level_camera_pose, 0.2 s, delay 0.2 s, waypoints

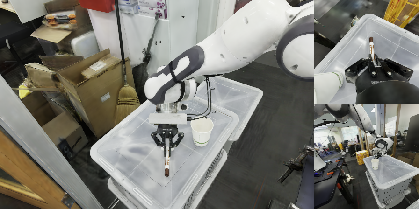R -7 686 426, -4 81 -58, -99 3 11, 17. Camera 711, -5 69 72, 100 7 0
R498672357496581442401503511017

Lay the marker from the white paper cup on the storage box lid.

R495672354492578438401501513000
